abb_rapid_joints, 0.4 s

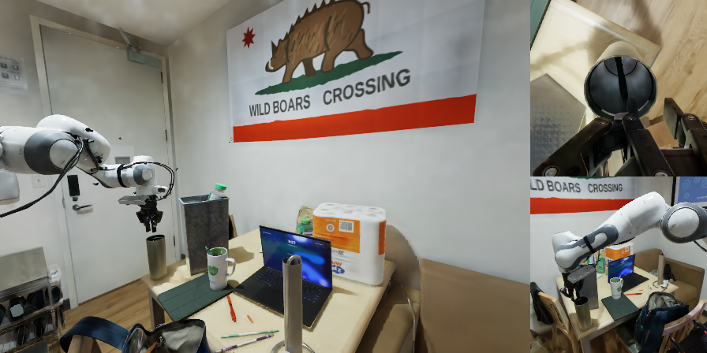R joints 30 38 9 -80 -8 117 14, 578 432 227, 1 -1 -100, -43 90 -2, 31. Camera 211 -619 582, 75 66 -12, 66 -75 -2
MoveAbsJ [30.3,38.0,9.2,-79.8,-8.3,117.2,14.5], vmax, fine, tool0;
g_MoveTo 30.5;

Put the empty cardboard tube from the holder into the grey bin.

MoveAbsJ [30.6,17.9,2.0,-105.9,-14.1,132.6,27.5], vmax, fine, tool0;
g_MoveTo 29.7;
